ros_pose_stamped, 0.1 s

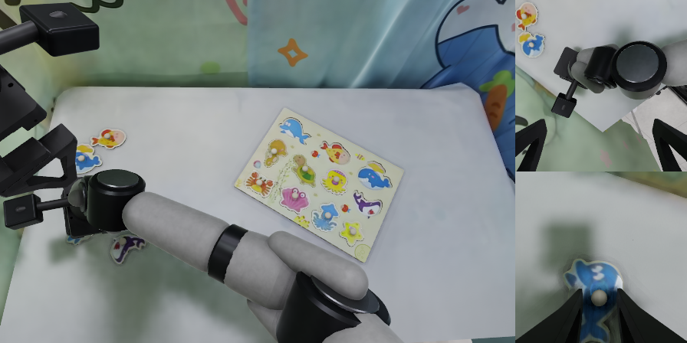R 392 237 19, -15 50 -85, 95 30 0, 28. L 398 148 316, -2 -3 -100, -69 -72 3, 89. Camera 251 -48 607, 37 -7 -93, -5 -100 6
right_pose: {position: {x: 0.3920, y: 0.2367, z: 0.0189}, orientation: {x: -0.568, y: -0.777, z: -0.161, w: 0.217}}
right_gripper: {position: 0.0277}
left_pose: {position: {x: 0.3976, y: 0.1479, z: 0.3158}, orientation: {x: 0.927, y: -0.374, z: -0.002, w: 0.016}}
left_gripper: {position: 0.0892}

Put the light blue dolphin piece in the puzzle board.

right_pose: {position: {x: 0.3920, y: 0.2368, z: 0.0190}, orientation: {x: -0.568, y: -0.777, z: -0.161, w: 0.217}}
right_gripper: {position: 0.0256}
